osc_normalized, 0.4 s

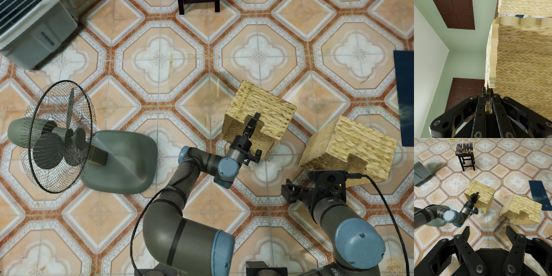R 379 -273 763, 47 1 -88, 0 -100 -1, 88. L 677 -206 446, 86 -51 -2, -5 -5 -100, 11. Camera 310 -18 1588, 24 2 -97, -2 -100 -2

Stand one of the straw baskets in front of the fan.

[0.000, 0.000, 0.000, 0.000, 0.000, 0.000, -1.00, -0.060, -0.088, 0.002, 0.053, -0.051, -0.487, 0.99]
